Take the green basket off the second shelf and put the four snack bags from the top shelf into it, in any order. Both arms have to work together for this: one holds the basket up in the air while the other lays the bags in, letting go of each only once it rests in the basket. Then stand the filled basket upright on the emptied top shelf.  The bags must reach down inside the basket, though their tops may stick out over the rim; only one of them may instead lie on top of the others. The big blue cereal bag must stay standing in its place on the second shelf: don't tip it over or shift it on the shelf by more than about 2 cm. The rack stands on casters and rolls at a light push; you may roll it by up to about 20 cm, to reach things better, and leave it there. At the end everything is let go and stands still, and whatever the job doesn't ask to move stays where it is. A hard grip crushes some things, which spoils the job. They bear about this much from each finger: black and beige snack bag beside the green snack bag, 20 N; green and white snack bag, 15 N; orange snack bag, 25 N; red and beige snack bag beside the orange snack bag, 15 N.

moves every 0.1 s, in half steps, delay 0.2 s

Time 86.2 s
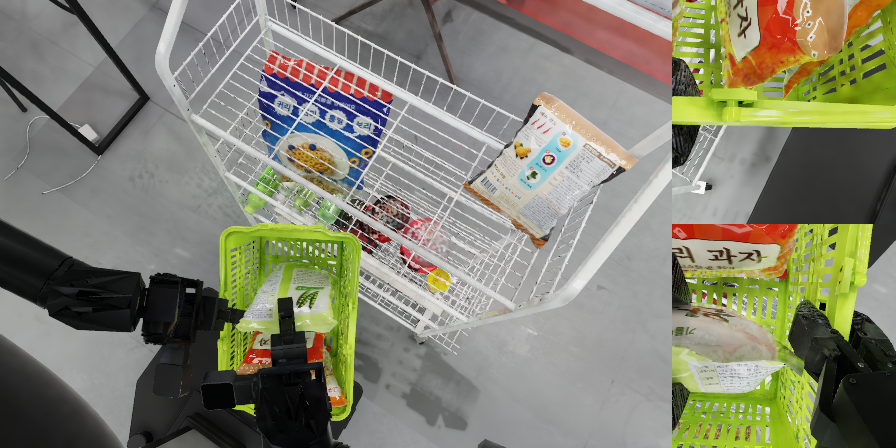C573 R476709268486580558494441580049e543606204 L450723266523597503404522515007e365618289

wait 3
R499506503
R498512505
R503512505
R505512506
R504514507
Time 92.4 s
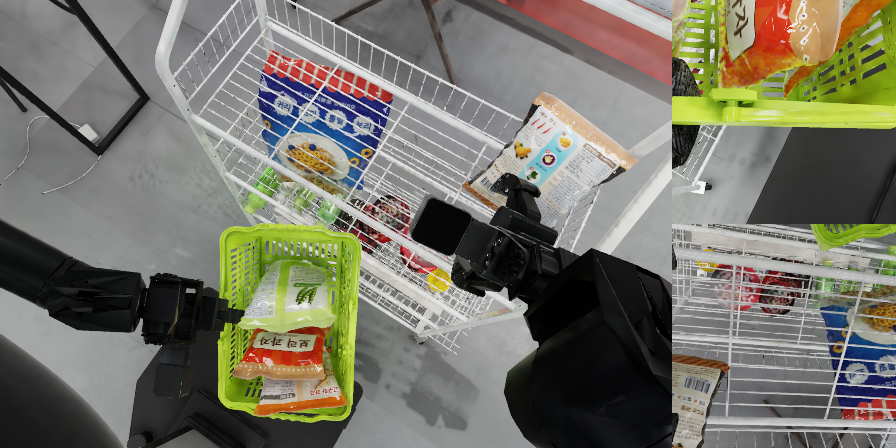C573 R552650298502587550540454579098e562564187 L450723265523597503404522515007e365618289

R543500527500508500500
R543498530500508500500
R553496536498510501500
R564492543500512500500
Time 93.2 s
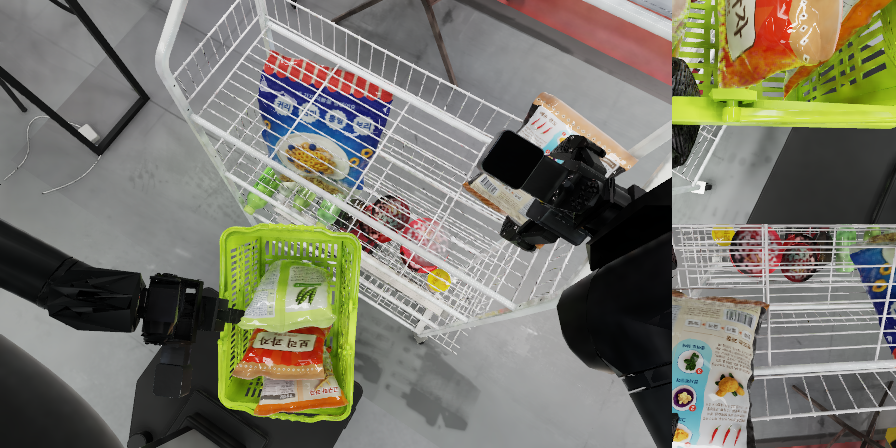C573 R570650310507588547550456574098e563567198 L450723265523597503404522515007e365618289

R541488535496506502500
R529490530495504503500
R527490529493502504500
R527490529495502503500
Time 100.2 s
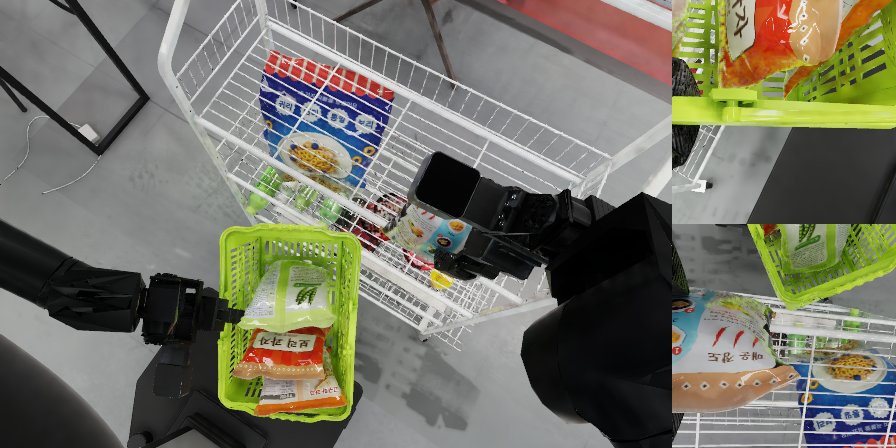C573 R534642290485593534539474588065e563561189 L450723265523597503404522515007e365618289

R427506473519488492500
R427506473518486495500
R430514469516488496500
R430518469517488493500
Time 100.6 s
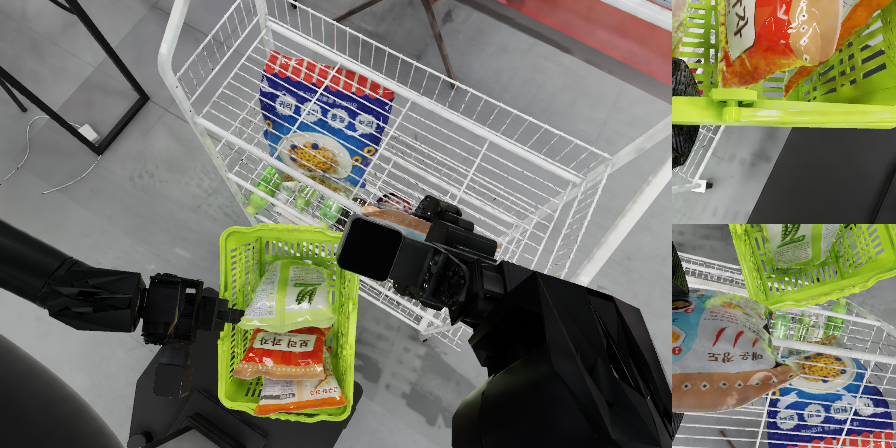C573 R520642286487588546530459586065e562562183 L450723265523597503404522515007e365618289

R428522466513488495500
R429530465510490497500
R432536466510492497500
R427538464511490499500e490548498
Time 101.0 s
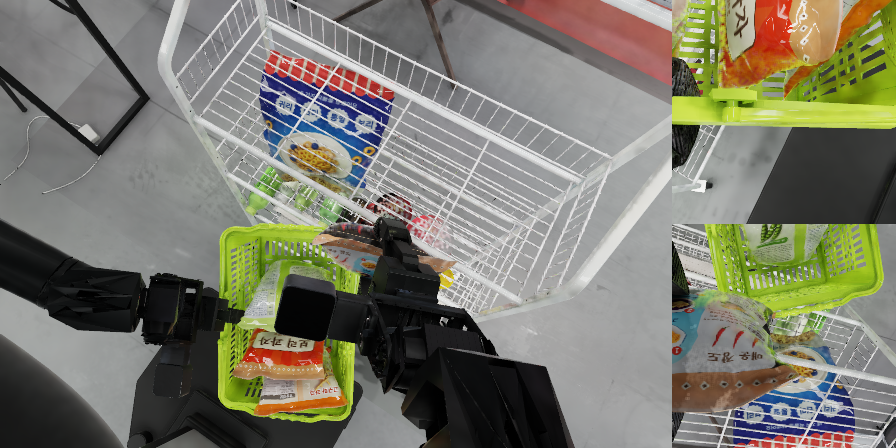C573 R507646281488581557520446581065e560566181 L450723265523597503404522515007e365618289

R451526471504494500500e490536494
R452532469503496501500
R447530476510494497500
R428544461509492500500
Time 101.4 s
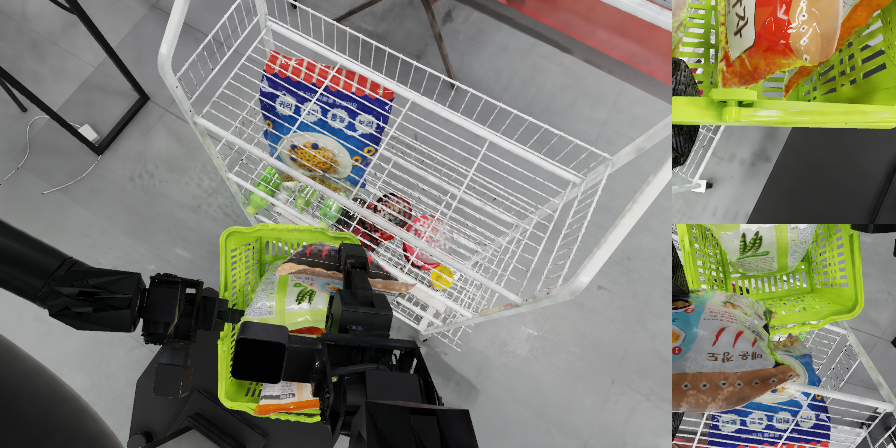C573 R499650278488577562516440578065e559573181 L450723265523597503404522515007e365618289

R450532470504494500500
R455538470502494499500
R452538478510494497500
R438548467508492498500
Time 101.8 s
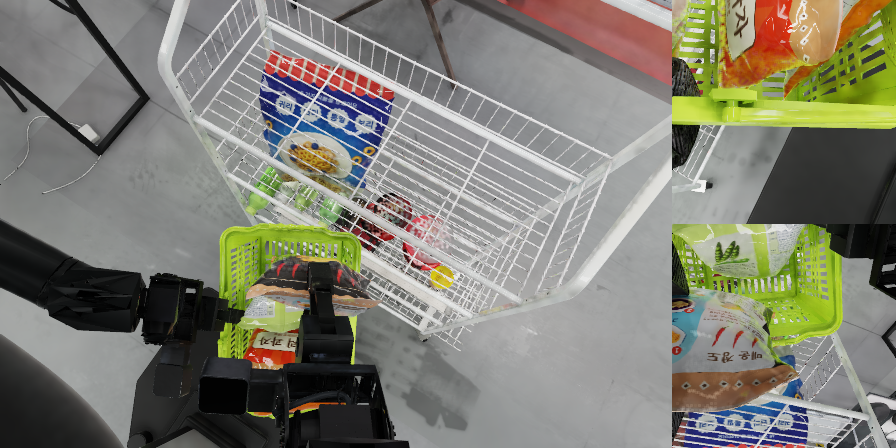C573 R488657273487573568510433574065e556583185 L450723265523597503404522515007e365618289

R447558472510494497500
R453564480512494498500e466556495
R469556485508496498500e474540489
R483558498508498498500
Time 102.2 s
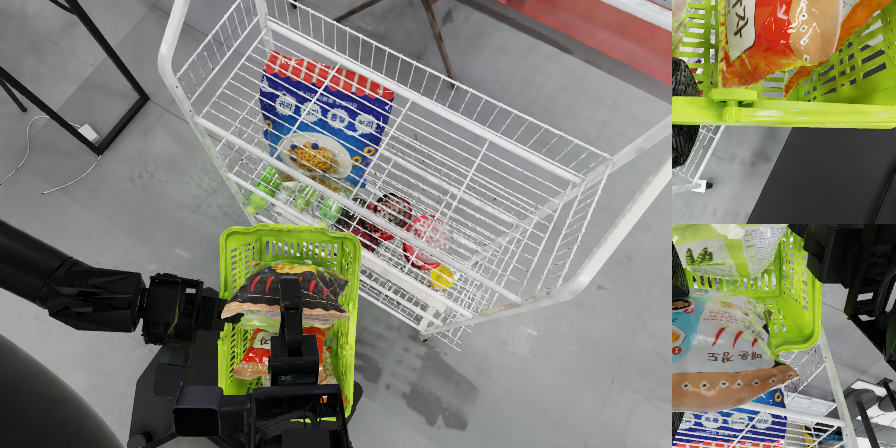C573 R479666270485567573506427568065e553591187 L450723265523597503404522515007e365618289

R490562512513498500500
R496558509511500499500
R500558513508500498500
R495554521509500500500
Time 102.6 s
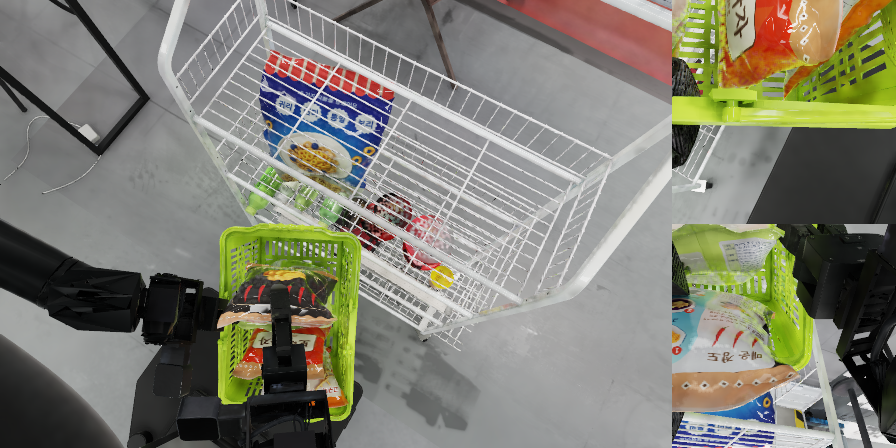C573 R476679271484561578505422562065e548599187 L450723265523597503404522515007e365618289

R500552518506500499500
R498532510
R498524510502500499500
R496522514
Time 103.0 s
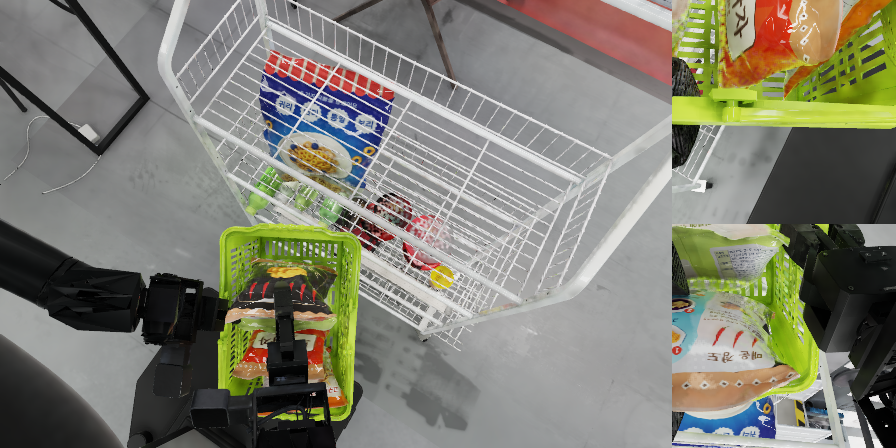C573 R476688274485558580504420560065e545603188 L450723265523597503404522515007e365618289

R495524512503500501500
R496518509
R497516506
R497510506
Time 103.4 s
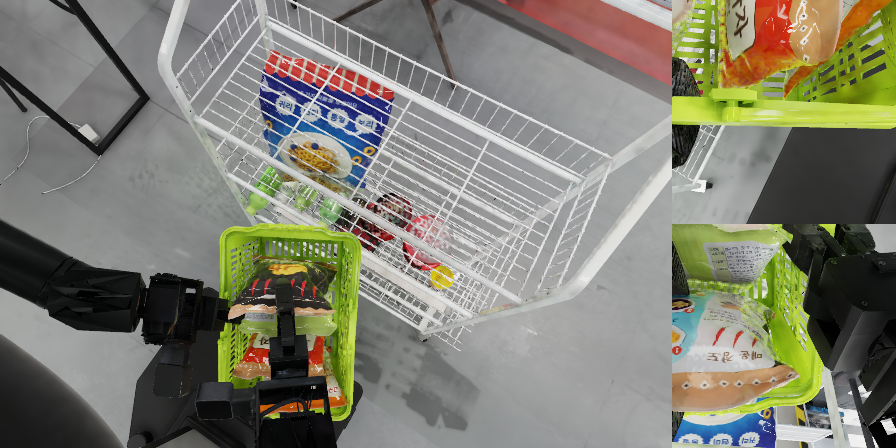C573 R476692276485557580505419559065e543605190 L450723265523597503404522515007e365618289

R497510506
R495510507
R495512507
R496508505e491510496
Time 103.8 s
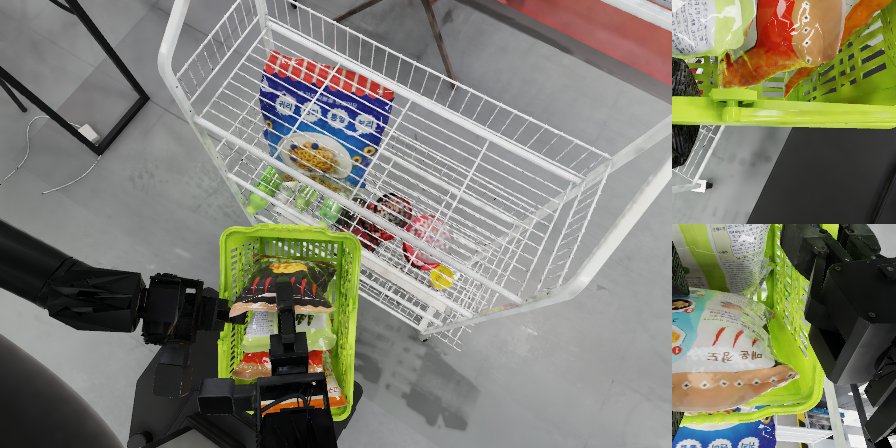C573 R476694277485557581505419558065e542606190 L450723265523597503404522515007e365618289

R496506500e492506493
R498504496
R498502496
hold
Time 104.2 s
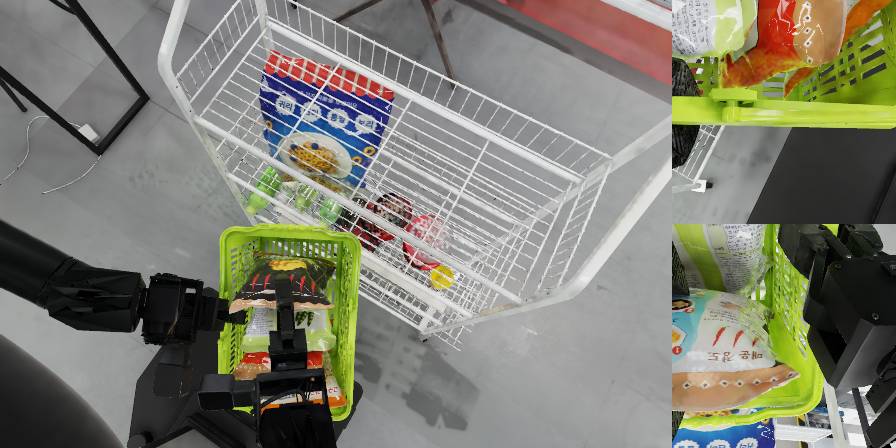C573 R475695278484557581505419558065e541607190 L450723265523597503404522515007e365618289

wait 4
R501506502
R500512504
R500512504
R500512504
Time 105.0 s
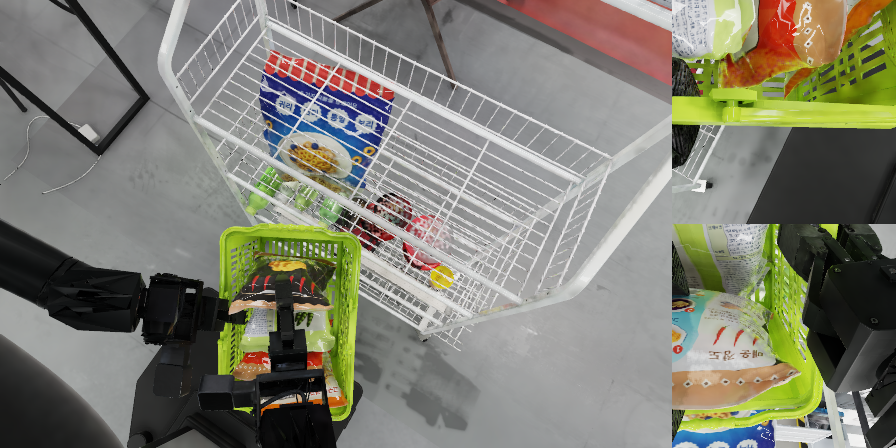C573 R475696278484557581505419558065e541608190 L450723265523597503404522515007e365618289

R500514504
R500514504
R501514506
R500500500
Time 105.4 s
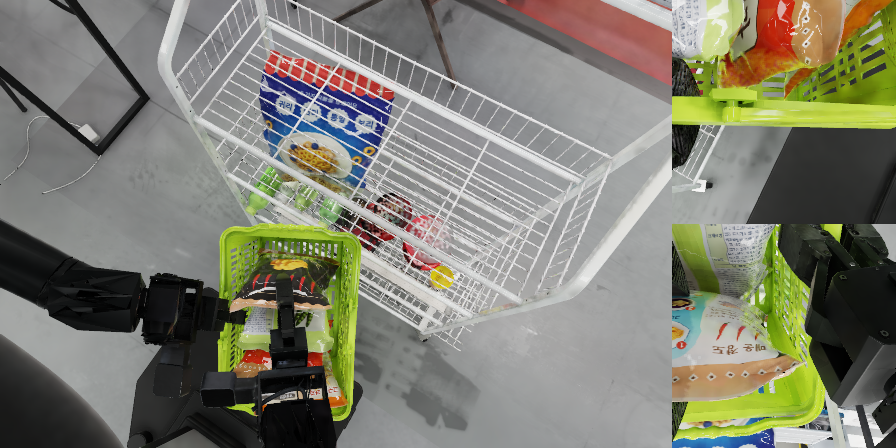C573 R475698279484557581505419558065e540608191 L450723265523597503404522515007e365618289

R500500500
hold
hold
hold
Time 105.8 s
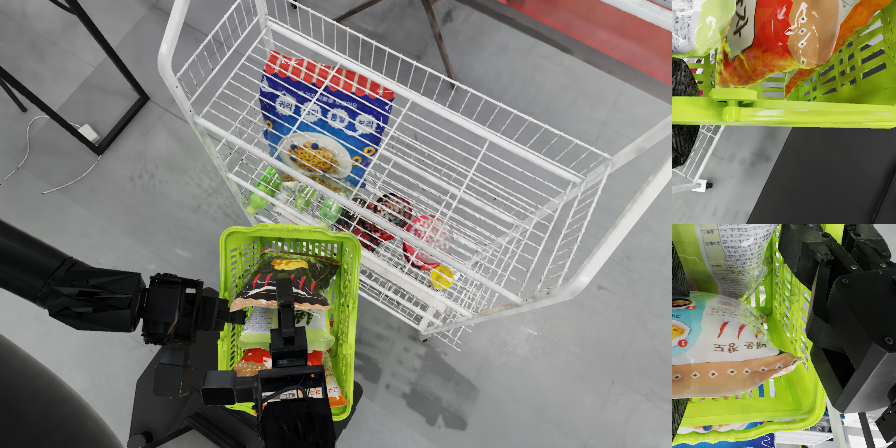C573 R475699279485557581505419558064e539609191 L450723265523597503404522515007e365618289

hold
R498500501500500500522
R500500500500500500522
R500500500500500500518
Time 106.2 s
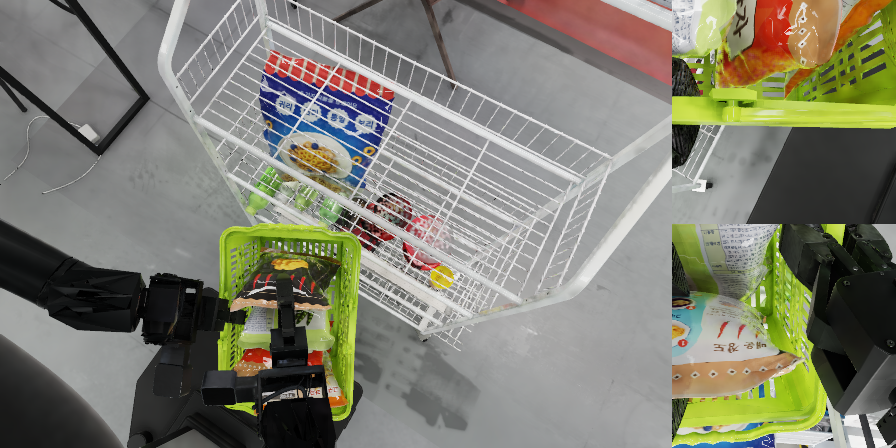C573 R475699279484557581505419558067e539609191 L450723265523597503404522515007e365618289

R500500500500500500508
hold
hold
hold
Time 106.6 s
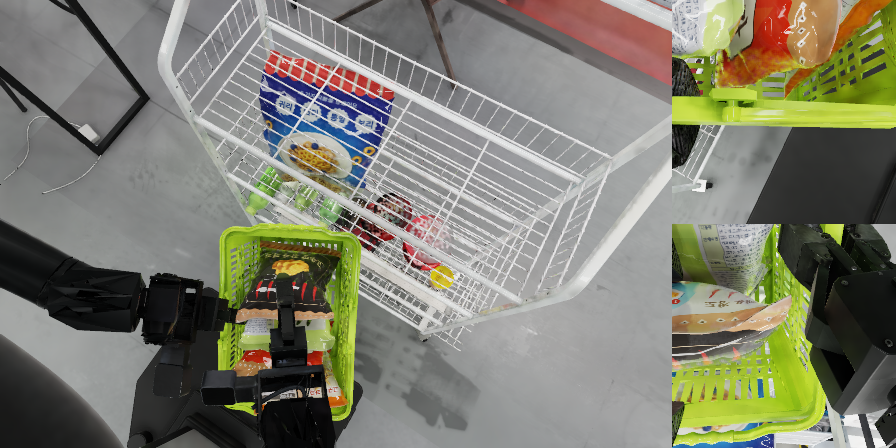C573 R475699279484557581505419558086e539609191 L450723265523597503404522515007e365618289

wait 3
R500498500
R502498499
R503490492
R503482485
R503464471500500500512
R503452462500500500512
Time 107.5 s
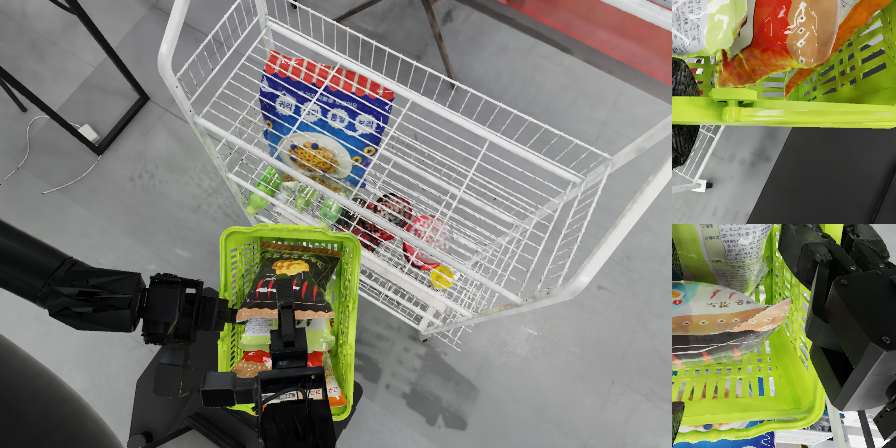C573 R475697278485557581505419558086e541607190 L450723265523597503404522515007e365618289

R513446457496500502510 L498498501
R524446456495502503505
R525460474
R534468482493504504500 L494488501
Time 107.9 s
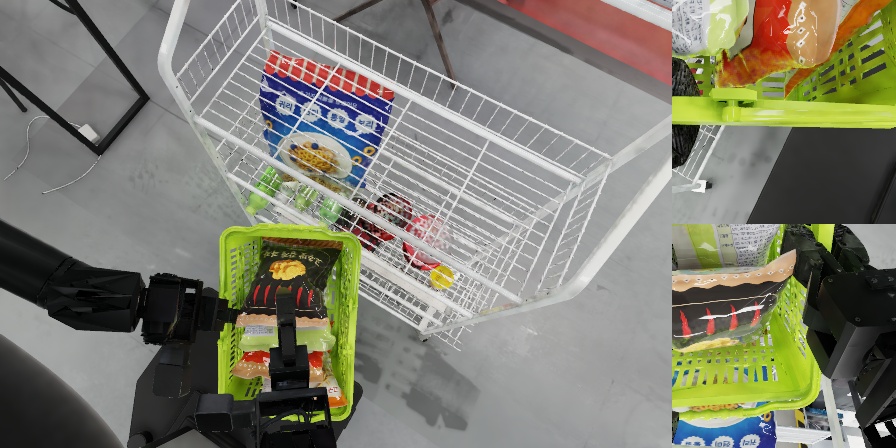C573 R479686269485558580506420560098e546599183 L450723265523597503404522515007e364618290

R552466484489504506500 L488478504498498501495
R558464490490506503500 L489478506
R563470494490506503500 L486472507
R564474498489506506500 L481462508496500502495
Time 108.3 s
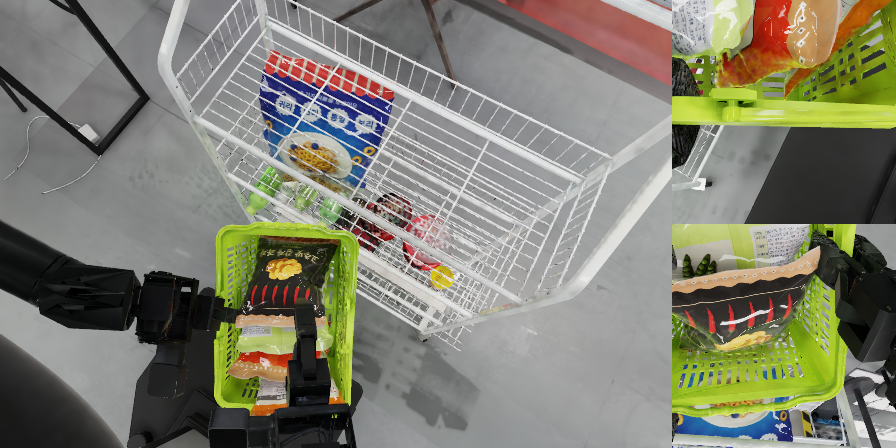C573 R487682266485563576509424565098e551590178 L448720266522597502403522514007e362616291

R580476501488508504500 L480456508
R550480505494506501500 L489472510
R553480506494504501500 L487470509497498499495
R558480499489506506500 L481458510496498500495
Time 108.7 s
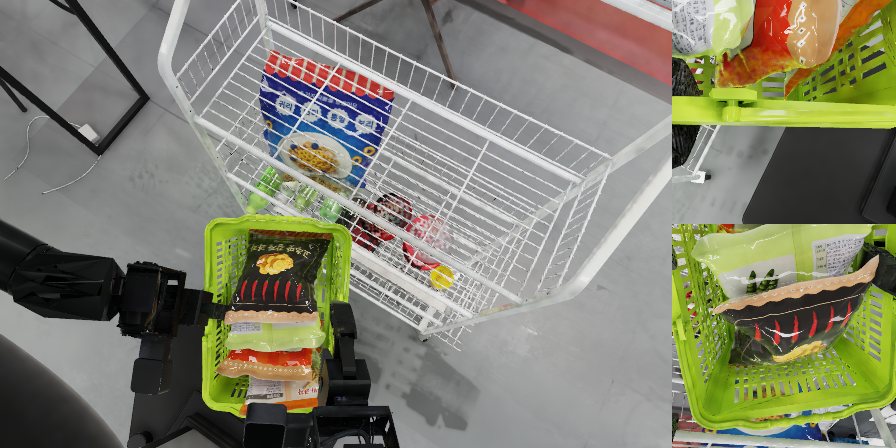C573 R499678264487569571515430570098e555577173 L445713266522598500403521514007e358613293

R583474504490508503500 L477448512496498502495
R550480505494504501500 L486466507
R555482505494504501500 L488464507496500500495
R562482497488506504500 L484452508
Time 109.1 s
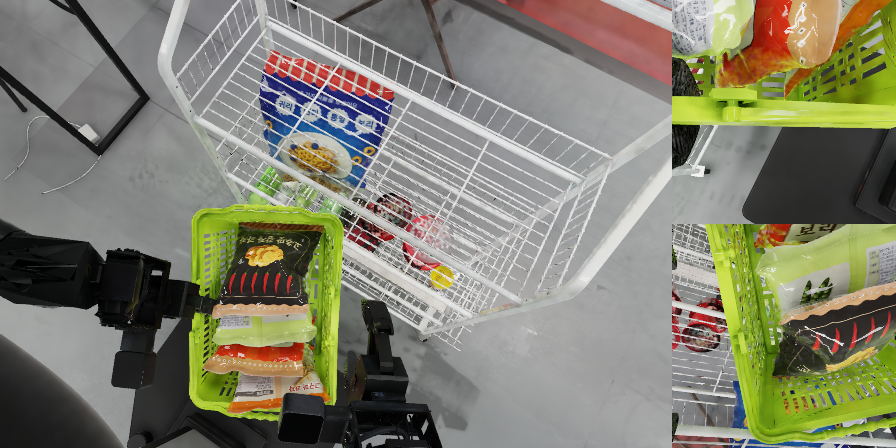C573 R510674263486574565520437575098e556567169 L441704267521598497403521512007e353607296

R583478499489508501500 L484440513496498500495
R571478501492506502500 L490434512494498501495
R565482500492506502500 L490428512492498502495
R555484498494504501500 L498434513493498499495
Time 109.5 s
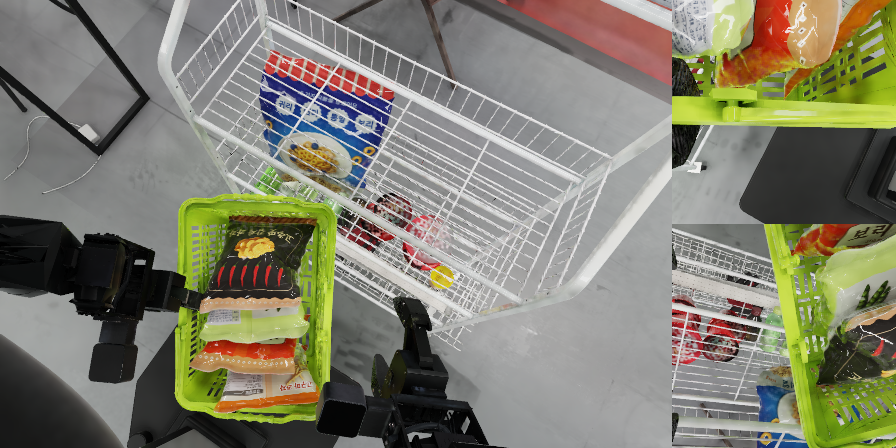C573 R522671262485579559526445579098e555560165 L438693269520598492403520510007e349602299

R542488498496502500500 L499434512493498499495
R532490497 L498430510493500499495
R528492497 L503428510492500497495e481470508
R524494494 L504428512493498499495e483472507
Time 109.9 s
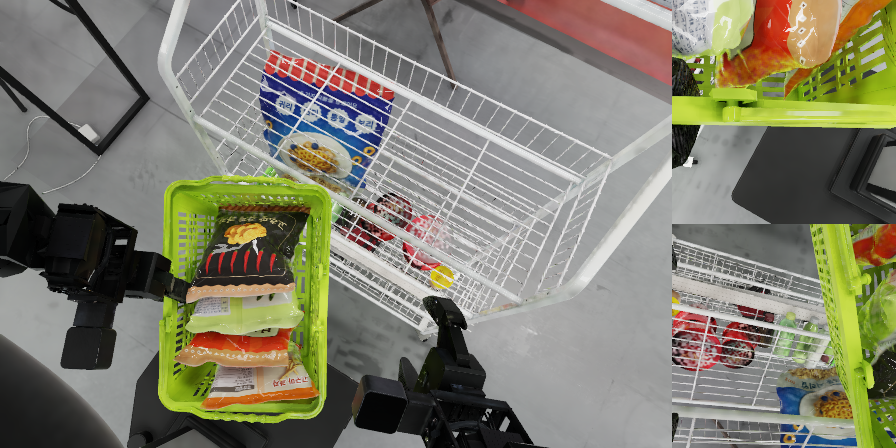C573 R529669261485581557527448581098e554556163 L437681270520597487403521508007e345596302

R520496494 L501426511493496499495
R517496493 L499428507493498499495
R519494492 L505428513493496499495
R519494492 L508428516493494499495
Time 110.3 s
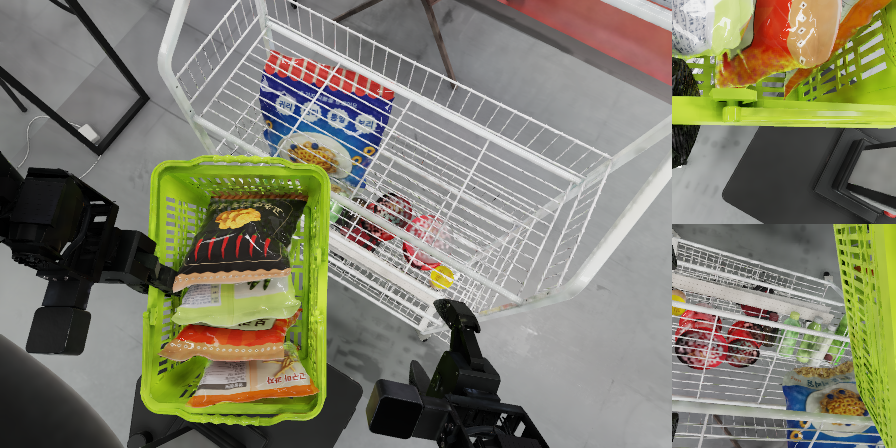C573 R532669260485581557527447581098e554555162 L437666271520596482402521506007e343590305

R518496495 L511436517495494498495
R517496493 L515438519495490498495
R519494492 L518434522493484499495
R517496493 L519446519496488497495
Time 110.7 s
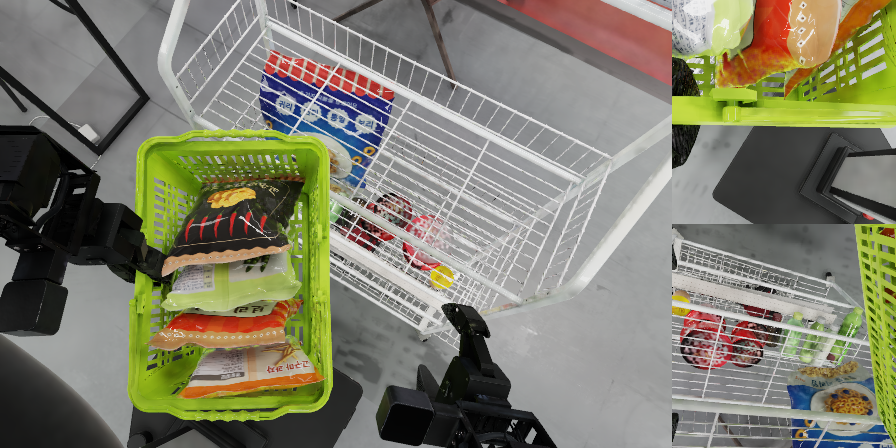C573 R535668258485581557527448581098e553553161 L439652273521595476402521497007e343586308

R520496494 L529452525498484496495e514516504
R520494492e501484502 L535452529495476498495e525530505
R526494489e500482500 L554462537495468496495
R522496486 L557476540496466497495
